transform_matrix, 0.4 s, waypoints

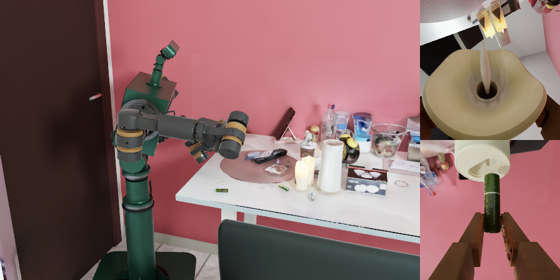R 375 22 224, 41 91 -1, -90 40 14, 13. L 403 94 109, 72 -69 9, 59 67 44, 52. Base. Camera 378 -1812 812, -3 94 -34, 100 3 0
right matrix: -0.131 -0.904 0.407 0.375 0.046 0.405 0.913 0.022 -0.990 0.138 -0.011 0.224; gripper: 0.013
left matrix: 0.365 0.590 0.720 0.403 0.267 0.675 -0.688 0.094 -0.892 0.443 0.089 0.109; gripper: 0.052
base: 0.000 0.000 0.000

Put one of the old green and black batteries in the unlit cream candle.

right matrix: -0.126 -0.901 0.416 0.377 0.038 0.415 0.909 0.024 -0.991 0.130 -0.018 0.221; gripper: 0.009
left matrix: 0.364 0.590 0.721 0.403 0.267 0.675 -0.688 0.094 -0.892 0.442 0.088 0.109; gripper: 0.011
